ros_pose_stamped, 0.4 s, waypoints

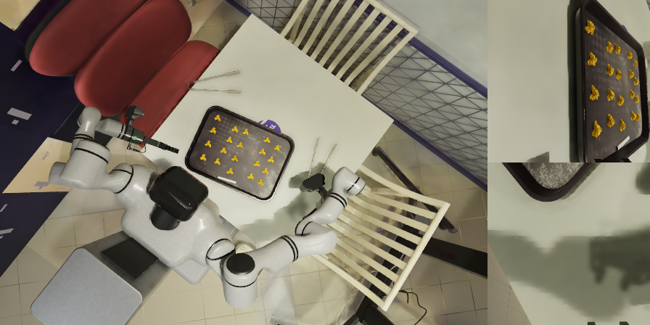R 213 -399 82, -52 -9 -85, 78 -46 -42, 28. L 123 202 81, 24 -76 -61, 13 -60 79, 22. Camera 177 -100 1261, 6 4 -100, 60 -80 1
right_pose: {position: {x: 0.2126, y: -0.3990, z: 0.0820}, orientation: {x: -0.816, y: -0.509, z: 0.253, w: 0.102}}
right_gripper: {position: 0.0277}
left_pose: {position: {x: 0.1231, y: 0.2025, z: 0.0807}, orientation: {x: 0.890, y: 0.114, z: 0.080, w: 0.435}}
left_gripper: {position: 0.0221}

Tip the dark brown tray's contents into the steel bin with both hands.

right_pose: {position: {x: 0.2127, y: -0.3990, z: 0.0820}, orientation: {x: -0.816, y: -0.509, z: 0.253, w: 0.103}}
right_gripper: {position: 0.0267}
left_pose: {position: {x: 0.1392, y: 0.1630, z: 0.0276}, orientation: {x: 0.860, y: 0.114, z: 0.085, w: 0.491}}
left_gripper: {position: 0.0217}
